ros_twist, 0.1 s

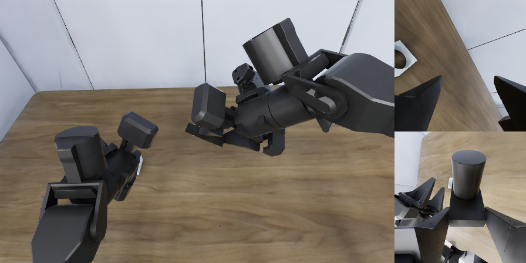R 258 73 189, 28 67 -68, 15 -74 -66, 39. L 289 221 131, 91 -19 -38, 25 -47 84, 67. Camera -62 65 551, 67 8 -74, 4 -100 -6

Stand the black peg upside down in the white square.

right_twist: {linear: {x: 0.004, y: 0.040, z: 0.038}, angular: {x: 0.03, y: 0.36, z: -0.22}}
right_gripper: {position: 0.000}
left_twist: {linear: {x: -0.010, y: -0.047, z: 0.029}, angular: {x: -0.68, y: -0.11, z: 0.06}}
left_gripper: {position: 0.066}
